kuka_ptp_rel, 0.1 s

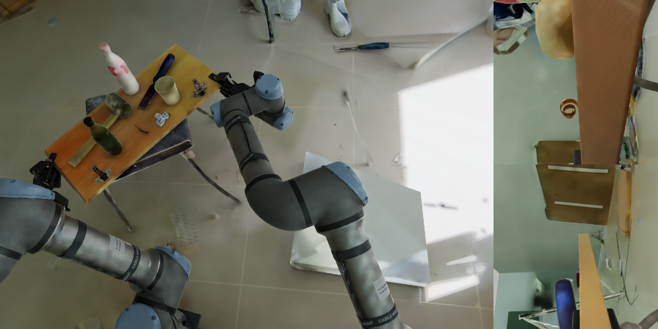R joints -55 -153 -40 -167 239 -88, 816 317 440, 42 91 0, -3 2 -100, 18. L joints -2 -119 -104 -136 -8 -89, 419 767 437, 99 10 0, 0 4 -100, 17. Camera 36 -195 1439, 41 27 -87, 26 -95 -17

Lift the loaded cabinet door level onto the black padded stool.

R: PTP_REL {A1 -0.26, A2 0.97, A3 -1.82, A4 0.84, A5 -0.24, A6 -0.02}
R: GRIP(58.9)
L: PTP_REL {A1 0.67, A2 0.55, A3 -0.96, A4 0.41, A5 0.05, A6 -0.01}
L: GRIP(57.9)
